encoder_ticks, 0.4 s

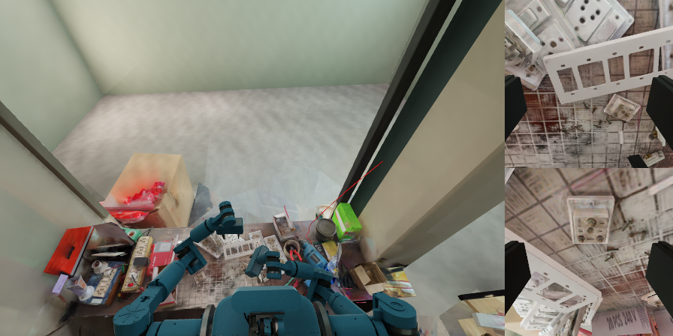R joints 134 -107 21 97 31 -99 23, 341 58 85, 19 38 -91, -90 44 0, 68. L joints -137 -98 145 -96 -42 124 -74, 466 153 165, 0 0 -100, 0 -100 0, 72. Camera -60 22 1265, 69 0 -73, -2 -100 -2
3576,832,2292,3150,2405,920,2307,68,484,938,3701,955,1567,3463,1201,72

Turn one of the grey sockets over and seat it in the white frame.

3574,833,2286,3141,2403,933,2305,47,483,939,3702,955,1565,3461,1201,72
